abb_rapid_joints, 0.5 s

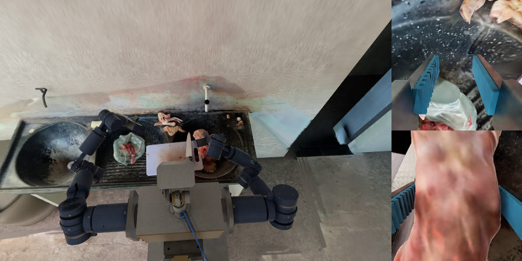R joints 146 -98 35 94 26 -107 -127, 467 -134 71, 45 18 -88, 25 -97 -7, 68. L joints -139 -77 132 -84 -47 83 -6, 591 249 79, 32 -40 -86, -62 -77 13, 32. Camera -185 -44 1234, 53 -3 -85, -6 -100 0
T_ROB_R: MoveAbsJ [146.4,-98.1,35.3,94.1,26.2,-107.0,-126.9], vmax, fine, tool0;
T_ROB_R: g_MoveTo 67.9;
T_ROB_L: MoveAbsJ [-139.4,-76.8,131.8,-84.4,-47.1,83.0,-6.4], vmax, fine, tool0;
T_ROB_L: g_MoveTo 31.6;

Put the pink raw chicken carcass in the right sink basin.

T_ROB_R: MoveAbsJ [133.9,-85.1,41.8,100.3,24.5,-98.0,-138.1], vmax, fine, tool0;
T_ROB_R: g_MoveTo 27.2;
T_ROB_L: MoveAbsJ [-142.1,-81.6,131.9,-69.2,-52.6,71.0,26.6], vmax, fine, tool0;
T_ROB_L: g_MoveTo 31.8;
